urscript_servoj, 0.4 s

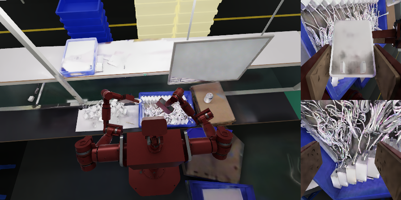R joints 149 -87 -125 -85 48 110 91, 398 -86 150, 15 31 -94, -62 -71 -33, 50. L joints 39 104 -84 -81 -47 109 -24, 453 115 224, 1 -77 -64, -30 -61 73, 35. Camera -169 23 1401, 47 -2 -88, -7 -100 -1
servoj([2.5938, -1.5128, -2.1887, -1.4870, 0.8431, 1.9177, 1.5909]) # right
rq_move(83) # right
servoj([0.6893, 1.8215, -1.4575, -1.4213, -0.8181, 1.8943, -0.4111]) # left
rq_move(133) # left

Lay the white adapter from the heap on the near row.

servoj([2.6492, -1.7226, -2.0878, -1.3044, 0.7637, 1.5968, 1.6483]) # right
rq_move(84) # right
rq_move(255) # left
